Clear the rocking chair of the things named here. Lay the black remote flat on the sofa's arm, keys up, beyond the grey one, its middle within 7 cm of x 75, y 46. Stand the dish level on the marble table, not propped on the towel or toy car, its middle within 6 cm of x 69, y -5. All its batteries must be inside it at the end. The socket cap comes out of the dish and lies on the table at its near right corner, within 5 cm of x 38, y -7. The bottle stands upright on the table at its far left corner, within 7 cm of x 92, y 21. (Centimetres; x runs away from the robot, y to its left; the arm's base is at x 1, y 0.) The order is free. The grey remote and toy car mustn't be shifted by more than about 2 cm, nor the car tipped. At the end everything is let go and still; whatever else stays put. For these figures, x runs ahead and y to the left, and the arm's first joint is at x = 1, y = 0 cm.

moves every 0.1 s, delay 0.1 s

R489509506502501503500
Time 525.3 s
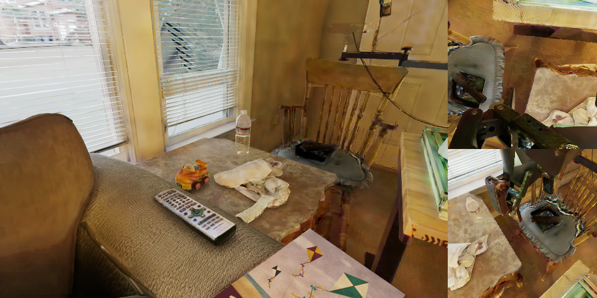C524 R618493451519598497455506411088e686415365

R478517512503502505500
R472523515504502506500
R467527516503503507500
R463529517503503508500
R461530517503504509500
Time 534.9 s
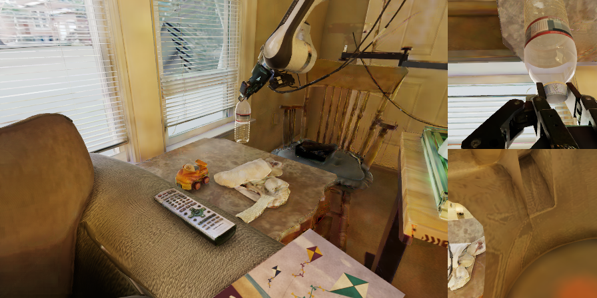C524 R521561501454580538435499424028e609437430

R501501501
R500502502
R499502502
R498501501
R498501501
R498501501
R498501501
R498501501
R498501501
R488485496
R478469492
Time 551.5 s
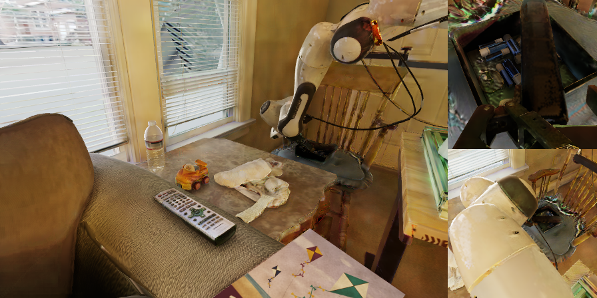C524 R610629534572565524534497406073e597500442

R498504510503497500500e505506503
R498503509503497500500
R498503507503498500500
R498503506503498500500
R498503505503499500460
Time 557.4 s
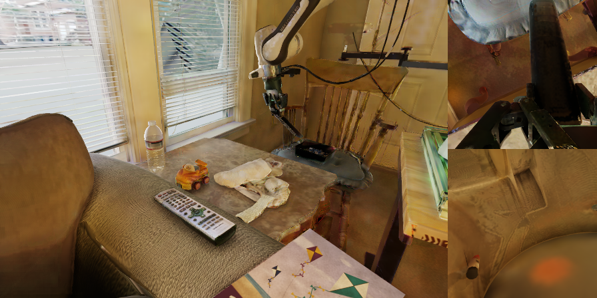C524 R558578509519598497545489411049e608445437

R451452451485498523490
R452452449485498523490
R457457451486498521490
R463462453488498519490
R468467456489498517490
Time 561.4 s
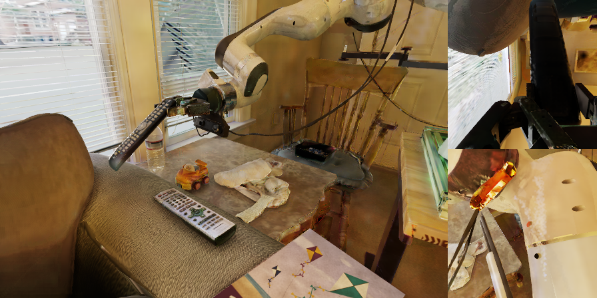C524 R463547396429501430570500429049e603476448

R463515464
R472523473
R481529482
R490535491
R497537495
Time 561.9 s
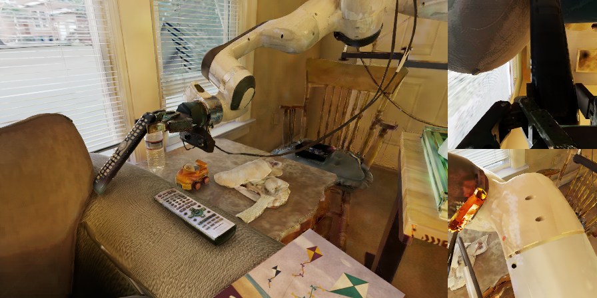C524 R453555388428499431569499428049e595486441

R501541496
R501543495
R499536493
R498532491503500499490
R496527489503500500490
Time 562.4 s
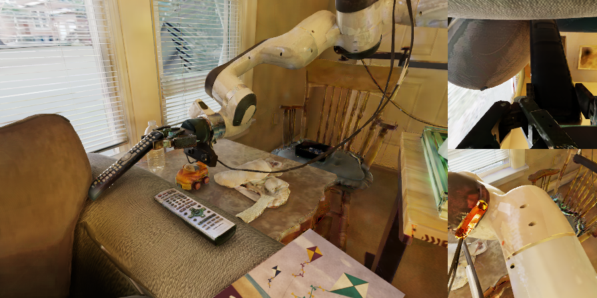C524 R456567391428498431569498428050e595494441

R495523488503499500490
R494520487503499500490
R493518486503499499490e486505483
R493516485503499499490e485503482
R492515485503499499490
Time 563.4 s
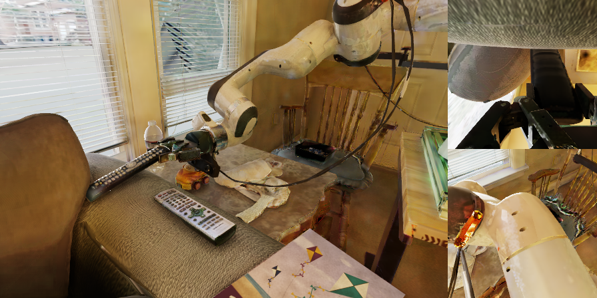C524 R458575393428498431569499428049e594499439

R491508483
R491507483
R491507483
R491507483
R491507483
R491507483
R491507483
R491507483
R491507483
R491507483
R500500500500500500490
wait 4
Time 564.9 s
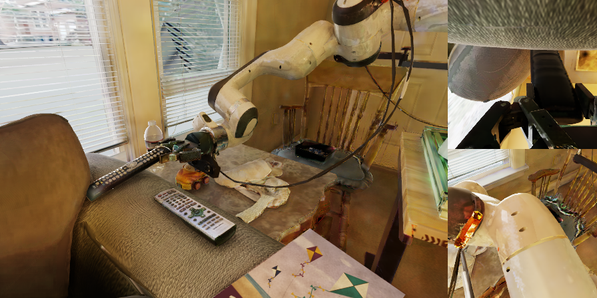C524 R458575393428497430570500428049e594499439

R499500498
R498500498
R498500498
R498499498
R498499498
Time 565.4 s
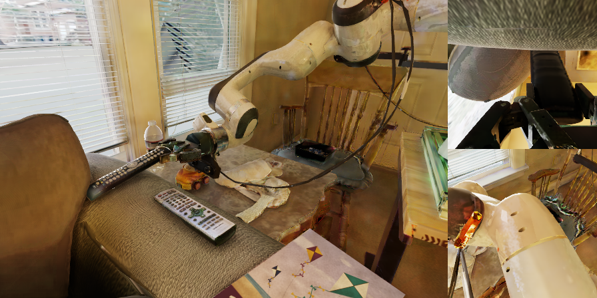C524 R458576393428497431569499428049e594499439

R498499498
R498499498
R498499498
R498499498
R498499498
R497500495501499499490
R496500492501497499490
R496501489501495499490
R495501487501494499490
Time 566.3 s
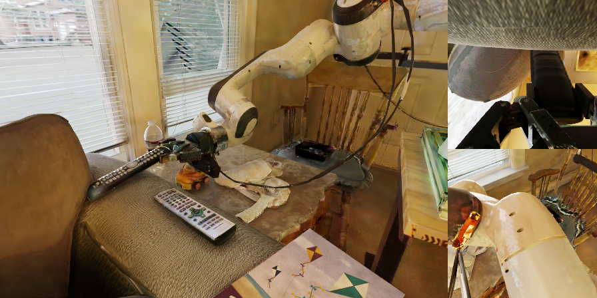C524 R458576393429498430570500429049e593499438

R495501485500494498490
R495502484500494498490
R496502484500495498490e490499487
R498502485500495498490e491499489
R499502485499496497490
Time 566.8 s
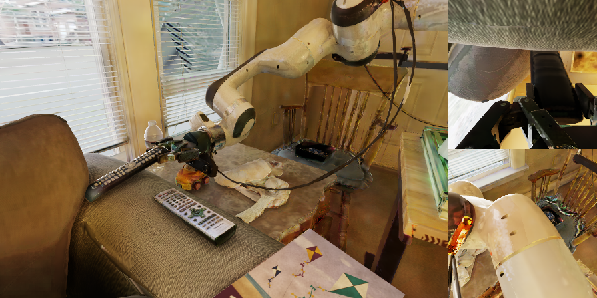C524 R457576393431498428572502431049e592499436

R499502485499497497490
R500502485498497497490
R500502485498497497490
R500502485498497497490
R500502485498497497490
R500502485498497497490
R500502485498497497490
R500502485498497498490
R501502485498497498490
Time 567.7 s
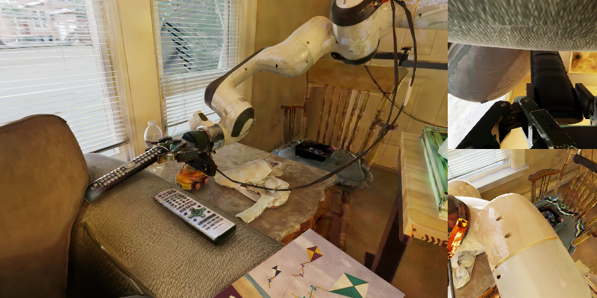C524 R456575393431499427573502431049e591498435

R501502485498497498490
R501502485498497497526
R501502485498497497526
R501502485498497497526
R501503487498498497520
R502503493499498498511
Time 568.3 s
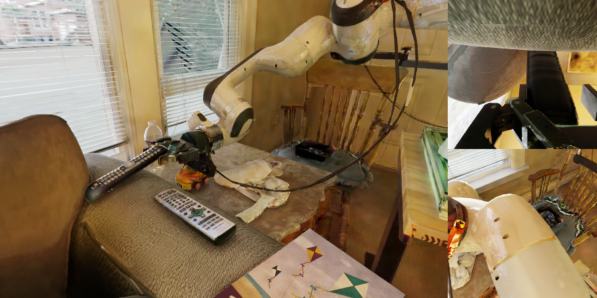C524 R456575390432499427573502432068e590498435

R503503500
R503502504
R503502503
R503500502
R502500500
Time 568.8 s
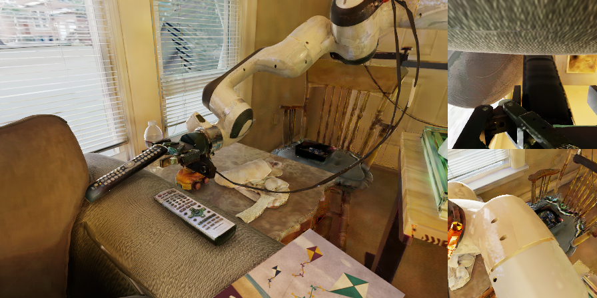C524 R456576389433500426574500433075e590498434

R502499500
hold
hold
R512486510499501500500
R523474522
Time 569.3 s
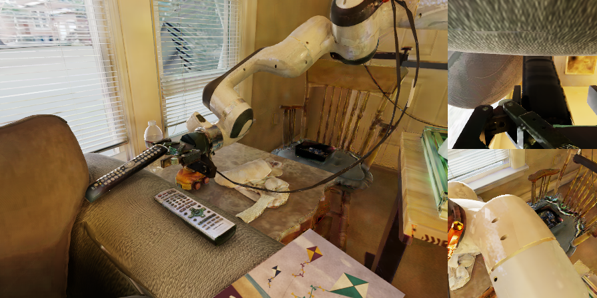C524 R456576390433500426574500433075e591496436

R533471530499503496469
R540472535501505493469
R543476532502506490472
R544483528503508487481
R545489525503509485490
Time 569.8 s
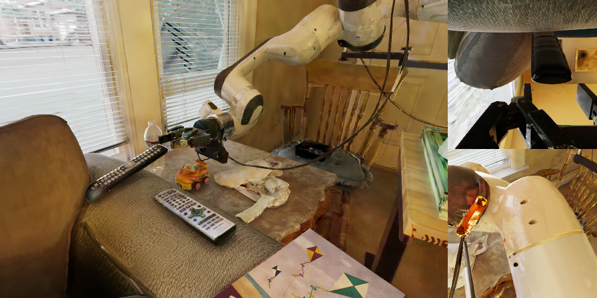C524 R465569403429501430570495429050e598488445

R546493523503510484500
R547494524503510483500
R547494526504511483500
R547493527504511483500
R547493528503511483500
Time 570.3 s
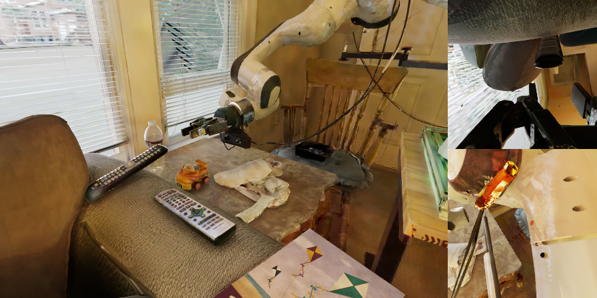C524 R477568415422516440558484420044e609472451

R547494528503510483500
R547494528503510482500
R546496528502511482500
R546496528502511482500
R546497528502511483500
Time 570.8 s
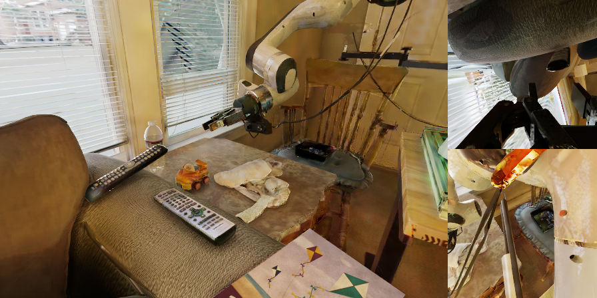C524 R492567430419534452541475412044e618457452

R546499528502511483500
R546500529502511483500
R546501529502511483500
R546503530502511484500
R546505530502512484500
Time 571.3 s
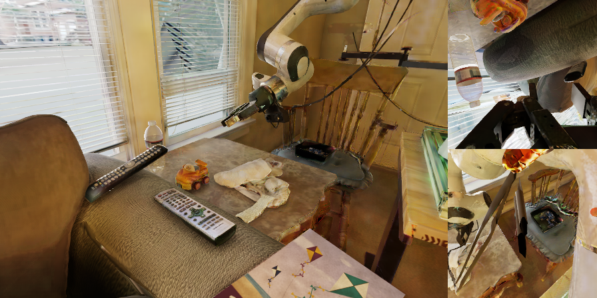C524 R506569442421550463525471408044e624447450

R546506530502512484500
R546507529501511485500
R546508529501511485500
R545508528502511485500e502476481
R545510528502510485500e500479483
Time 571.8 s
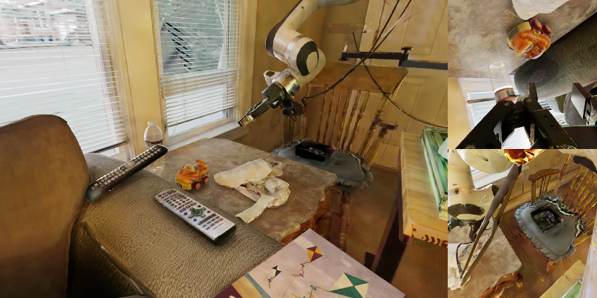C524 R520574454427563474507469405044e627441447

R544511527502510485500
R543512526502509485500
R542513525502509486500
R542514525502509486500
R541514525502508486500
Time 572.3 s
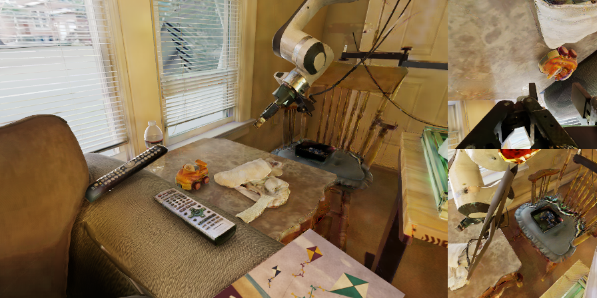C524 R534580466435574484490470405044e628438445

R541515525502508486500
R541515525502509486500
R540514525502509486500
R540514525502509486500
R540514525502509486500
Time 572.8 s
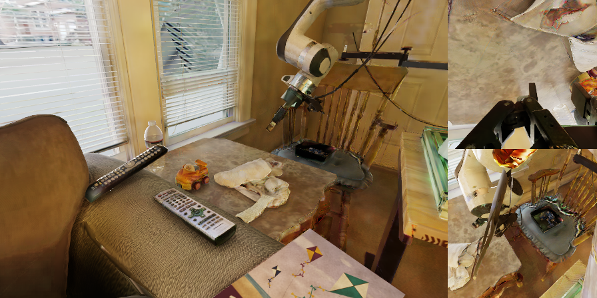C524 R546586476445583490477474406044e627439446

R540514525502509486500
R540515525501509486500
R540515526501509486500
R539515526502510487500
R537516527502510487500
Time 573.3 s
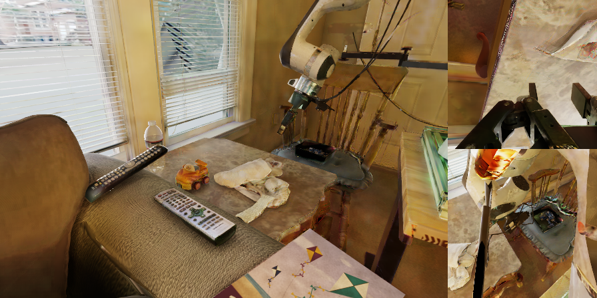C524 R561593486458591496464479409044e624440445

R537517528502510487500
R536519529502509487500
R535520530502509487500
R534522530502509487500
R533522530502510488500
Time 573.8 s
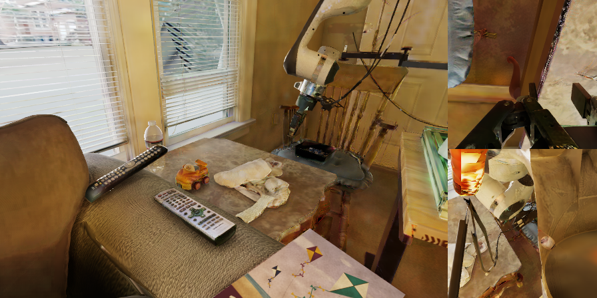C524 R577599498474597502450489414044e618443443

R533523530501510488500
R533523531501509488500
R533523532501509488500
R533523533501509489500
R533524533501509489500
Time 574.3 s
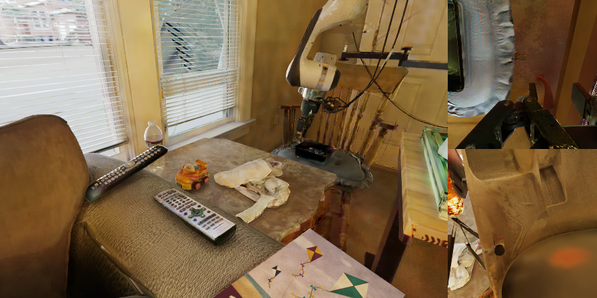C524 R589605507488599505440497420044e611448443

R533524533501508489500
R533525533501507491500
R529525532501505493500
R525523529501504495500
R521520526501503496500
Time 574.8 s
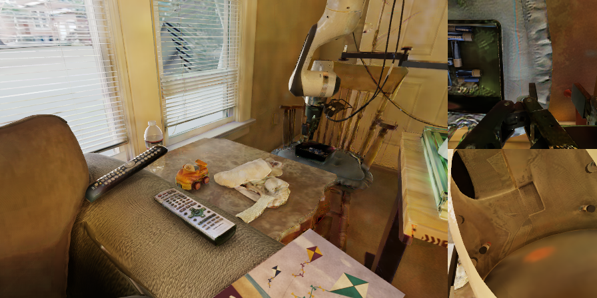C524 R601613517500600507434505425044e606458444

R513514518500503497500
R510512516
R508510515e505513509
R509509514e507512510
R509509513
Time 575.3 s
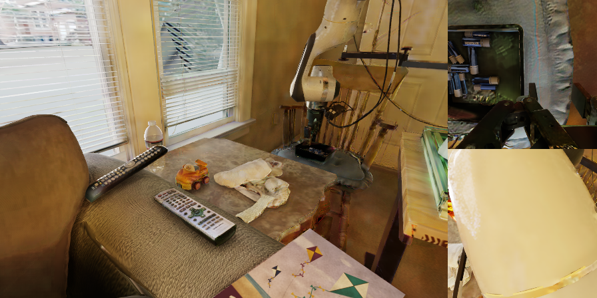C524 R607617523504600508432508427044e606464447

R508509511
R506509510
R504508510
R502507508
R501506507
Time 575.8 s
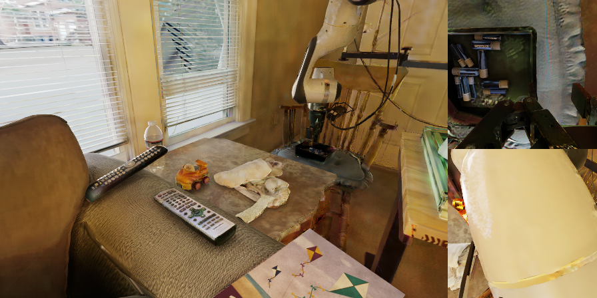C524 R610619526505600508432509427044e607467449

R501506506
R500505505
R500504504
R499503504
R499503503
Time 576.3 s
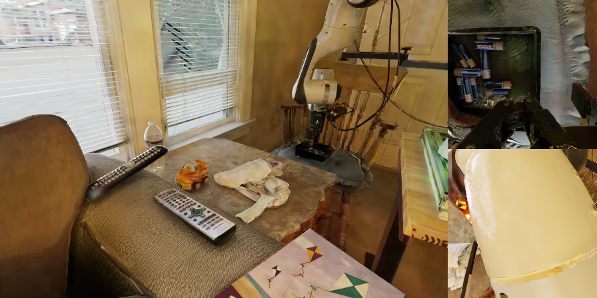C524 R611620527505600508432509428044e608468450

R498502503
R499503503
R499502503
R500502502
hold
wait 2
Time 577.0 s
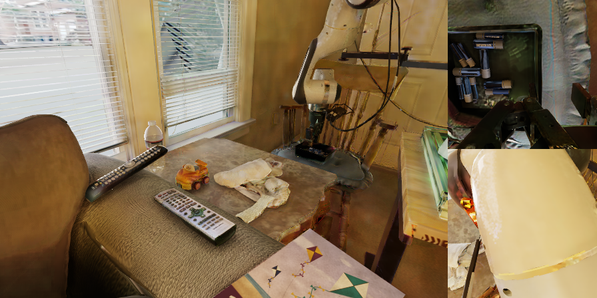C524 R611621528504600507431508428044e609469451

hold
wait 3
R501513505501499499500
R501527510502497499500
R502536513502497498500
R503543514503497498500
